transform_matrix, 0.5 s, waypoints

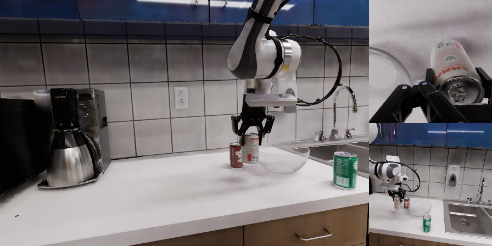R 593 8 139, 17 1 -99, 8 100 2, 58. Camera 9 337 287, 98 -17 -11, -18 -98 -5
matrix: -0.982 0.082 0.171 0.593 0.084 0.996 0.007 0.008 -0.169 0.021 -0.985 0.139; gripper: 0.058

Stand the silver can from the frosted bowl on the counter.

matrix: -0.979 0.102 0.175 0.597 0.102 0.995 -0.012 0.015 -0.175 0.006 -0.984 0.093; gripper: 0.018
